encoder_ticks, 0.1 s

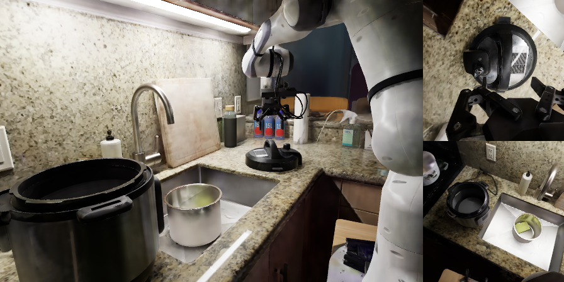R joints -24 24 -32 -97 15 118 2, 404 -516 148, -1 -1 -100, 88 47 -1, 88. Camera 120 518 354, 47 -85 -23, -88 -48 -3
1775,2326,1679,940,2215,3388,2075,88

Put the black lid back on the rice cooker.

1777,2316,1679,927,2217,3391,2072,88
